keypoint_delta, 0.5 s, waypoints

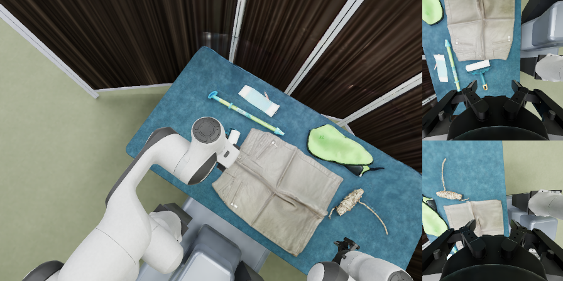R 393 919 -186, -2 100 0, -65 -1 -76, 85. L 12 929 157, 6 100 -1, -59 3 -80, 85. Camera 1219, 0 98 22, 100 0 0

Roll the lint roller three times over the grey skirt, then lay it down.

L450692637586482459537488485
